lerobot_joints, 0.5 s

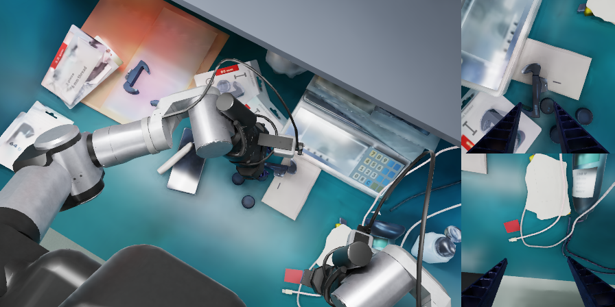R joints -60 -82 65 -133 -79 77 -31, 235 -251 139, 0 0 -100, 16 -99 0, 89. L joints -46 25 -37 -86 52 72 114, 421 -8 69, 18 -47 -86, -94 -34 0, 48. Camera 166 -53 1092, 22 12 -97, 50 -87 0
{"right_j1.pos": -59.9, "right_j2.pos": -82.1, "right_j3.pos": 65.3, "right_j4.pos": -133.4, "right_j5.pos": -78.6, "right_j6.pos": 76.8, "right_j7.pos": -30.9, "right_grip.pos": 86, "left_j1.pos": -45.7, "left_j2.pos": 25.4, "left_j3.pos": -36.6, "left_j4.pos": -86.1, "left_j5.pos": 51.6, "left_j6.pos": 71.8, "left_j7.pos": 114.0, "left_grip.pos": 46}

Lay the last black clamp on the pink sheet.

{"right_j1.pos": -59.9, "right_j2.pos": -82.1, "right_j3.pos": 65.3, "right_j4.pos": -133.4, "right_j5.pos": -78.6, "right_j6.pos": 76.8, "right_j7.pos": -30.9, "right_grip.pos": 87, "left_j1.pos": -47.0, "left_j2.pos": 23.3, "left_j3.pos": -37.5, "left_j4.pos": -82.8, "left_j5.pos": 50.9, "left_j6.pos": 71.0, "left_j7.pos": 114.9, "left_grip.pos": 42}
